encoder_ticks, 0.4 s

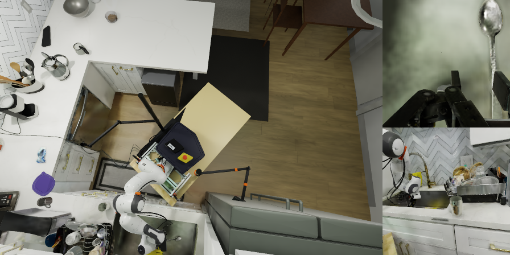R joints 5 34 38 -125 2 150 78, 349 434 -128, -29 26 -92, 66 75 1, 39. Camera -145 292 1781, -21 -19 -96, -68 74 0
2103,2438,2486,630,2075,3760,2939,39

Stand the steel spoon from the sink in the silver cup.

2168,2503,2430,708,2040,3753,2963,39
